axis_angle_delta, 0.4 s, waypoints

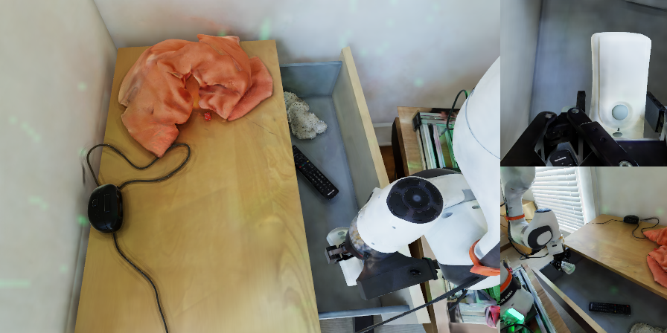R 269 119 -60, 0 2 -100, 95 33 0, 55. Camera 483 290 695, 4 -45 -89, -100 -8 0

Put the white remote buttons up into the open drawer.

position: 0.3 0.3 -9.9; rotation: -0.01 0.06 -1.00 10.9; gripper: 1.5
